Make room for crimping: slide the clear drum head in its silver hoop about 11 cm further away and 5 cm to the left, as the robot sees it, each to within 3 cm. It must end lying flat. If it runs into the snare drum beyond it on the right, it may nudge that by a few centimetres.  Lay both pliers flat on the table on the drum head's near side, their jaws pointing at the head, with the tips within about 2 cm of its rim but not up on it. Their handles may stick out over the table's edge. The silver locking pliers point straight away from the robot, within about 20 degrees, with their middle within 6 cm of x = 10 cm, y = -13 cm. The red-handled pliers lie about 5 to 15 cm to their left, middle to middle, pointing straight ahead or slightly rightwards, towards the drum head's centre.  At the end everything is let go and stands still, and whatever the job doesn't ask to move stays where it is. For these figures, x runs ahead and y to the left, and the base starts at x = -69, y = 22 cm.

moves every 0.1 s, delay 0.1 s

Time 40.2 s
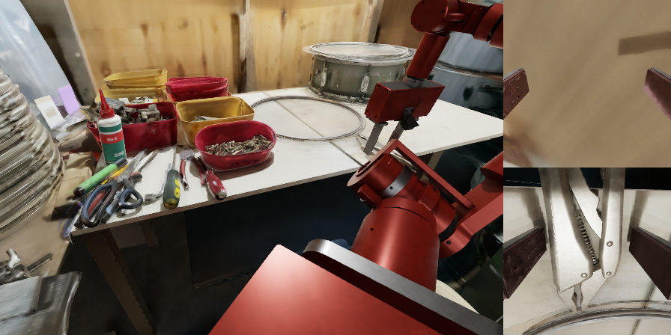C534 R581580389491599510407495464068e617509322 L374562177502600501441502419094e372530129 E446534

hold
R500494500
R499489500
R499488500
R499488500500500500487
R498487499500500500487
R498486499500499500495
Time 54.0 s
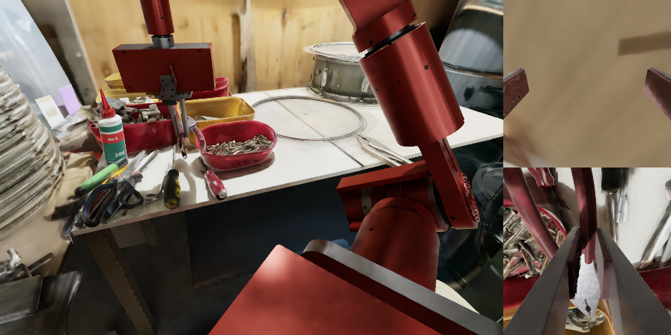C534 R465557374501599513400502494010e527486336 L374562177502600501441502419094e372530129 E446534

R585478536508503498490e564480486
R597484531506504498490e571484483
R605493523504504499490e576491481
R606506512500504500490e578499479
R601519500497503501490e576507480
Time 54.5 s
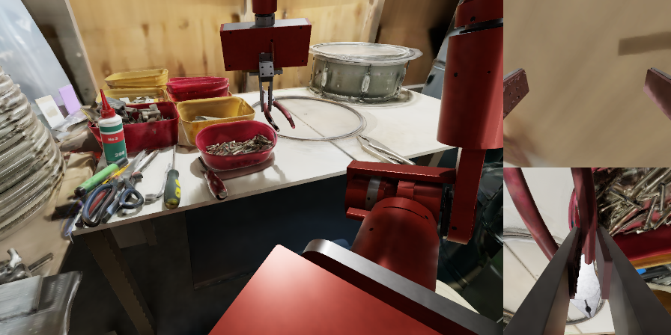C534 R517552388506598521400506500010e561480328 L374562177502600501441502419094e372530129 E446534

R590530489494501502490e572515481
R576538481493499503490e565520483
R560541477492498504490e555522486
R543537477493497504490e544522489
R528530481494498504490e532518493
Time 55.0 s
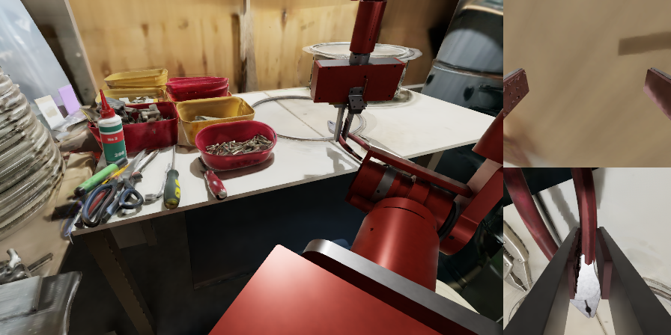C534 R554571379502600508400502498010e591487320 L374562178502600501441502419094e372530129 E446534

R514518489496499502490e518511496
R505506496e506504499
hold
hold
hold
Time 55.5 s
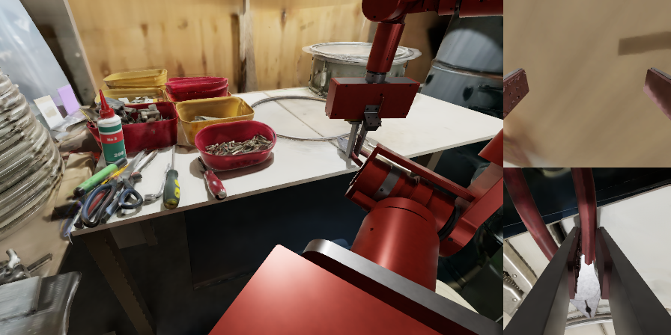C534 R558576376500600505400500497010e598491319 L374562177502600501441502419094e372530129 E446534

hold
R499503500
R499506501
R499507502
R499506501
R500505501
R500504501
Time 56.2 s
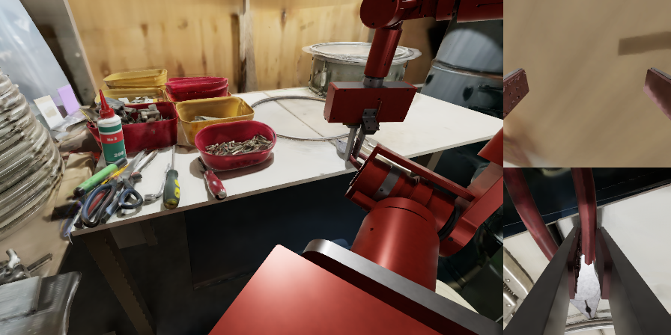C534 R557578376500600505400500496010e598491320 L374562177502600501441502419094e372530129 E446534

R500504501
R500503500
R499503501
R499503502
R500502502
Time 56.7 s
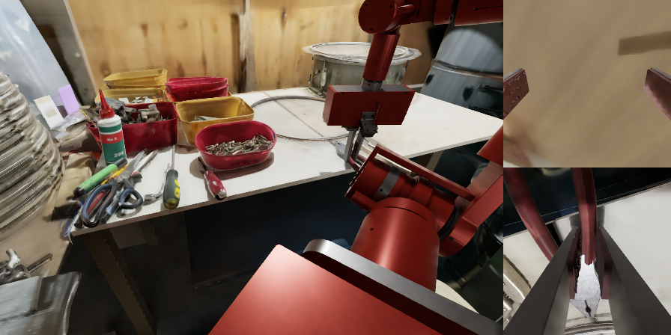C534 R557580377500600505400500497010e598491321 L374562177502600501441502419094e372530129 E446534

R500502501
R499502501
R499502502
R500502502
R500501501
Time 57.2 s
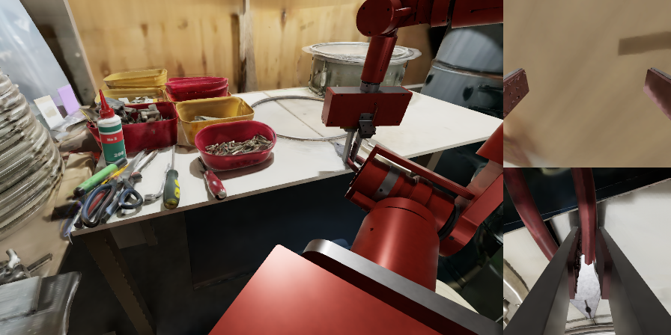C534 R557581378500600505400500497010e598491322 L374562177502600501441502419094e372530129 E446534

R500501502
R499501502
R499501502
R500501502
R500502502
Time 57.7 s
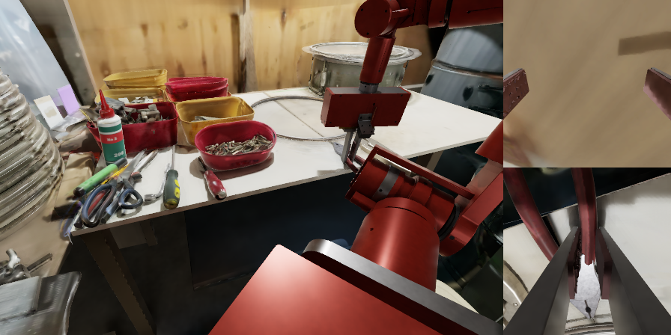C534 R557581379500600505400500497010e597491323 L374562177502600501441502419094e372530129 E446534

R500501502
hold
hold
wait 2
R500500500500500500514
R500500500500500501513
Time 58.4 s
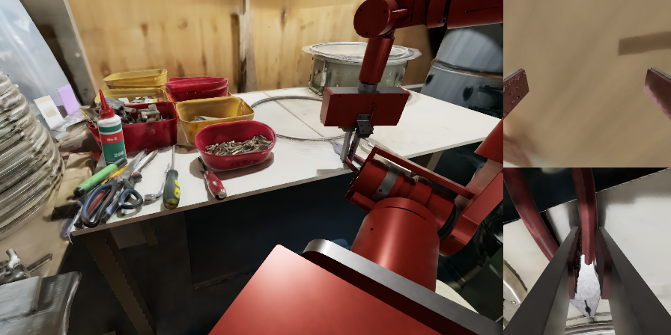C534 R557581379500600505400500497016e597491323 L374562177502600501441502419094e372530129 E446534

R500501500500500500507
hold
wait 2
R500494499
R500488499
R500491500
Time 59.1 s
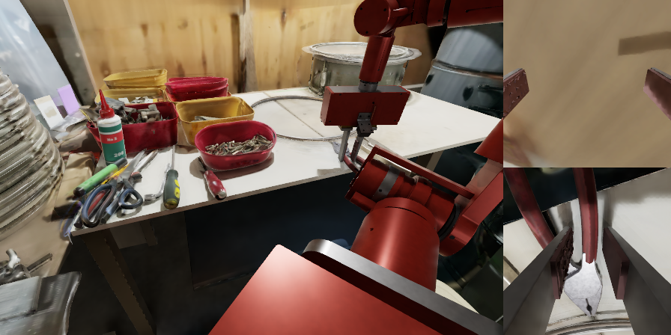C534 R557579379500600505400500497023e597491323 L374562177502600501441502419094e372530129 E446534

R500491499500500500528
R500488498500500500528
R501487497500500500540
R501488496500499500540
R500493498500499500528
